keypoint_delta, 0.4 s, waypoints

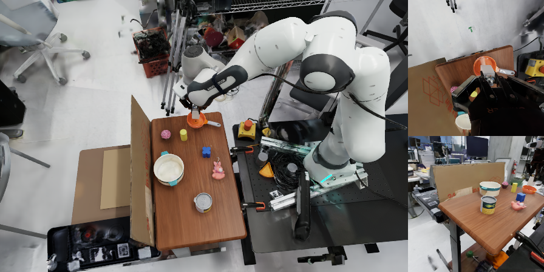R -36 956 700, 0 100 0, 99 0 -11, 30. Camera 1049, 0 86 51, 100 0 0

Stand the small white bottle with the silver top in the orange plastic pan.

R499531501530501498470501504
